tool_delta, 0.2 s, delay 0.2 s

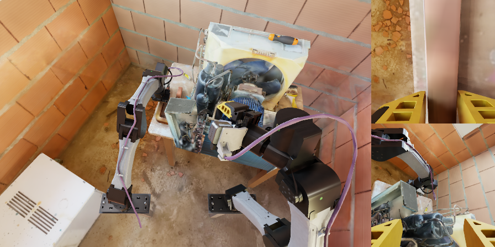R 86 434 246, -67 31 67, 20 -79 58, 52. L -117 892 620, 6 98 18, 98 -2 -21, 23. Camera 916, 1 88 47, 100 -1 0

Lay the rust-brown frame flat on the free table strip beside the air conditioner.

R500500500500500500501 L499500501501502502477
